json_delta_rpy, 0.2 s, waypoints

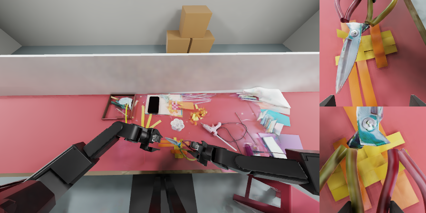R 252 -149 93, 25 54 -80, 90 -43 -1, 30. L 283 28 144, -18 -74 -65, -97 25 -2, 61. Base. Camera 217 26 665, 49 0 -87, -1 -100 0

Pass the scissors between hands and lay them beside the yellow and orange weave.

{"right": {"position": {"x": -2.2, "y": 17.7, "z": 3.5}, "rotation": {"roll": 0.0, "pitch": 0.2, "yaw": 3.6}, "grip": 0.05}, "left": {"position": {"x": -3.3, "y": -2.7, "z": -0.5}, "rotation": {"roll": -0.2, "pitch": 0.3, "yaw": -0.5}}}
